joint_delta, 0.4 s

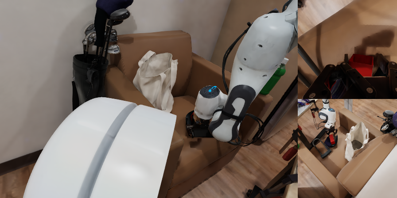R joints 32 70 -17 -115 8 177 61, 473 26 -187, 1 -28 -96, 69 69 -19, 61. Camera 279 680 482, 53 -60 -60, -70 -71 9

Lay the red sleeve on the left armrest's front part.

R500494500492498500500499
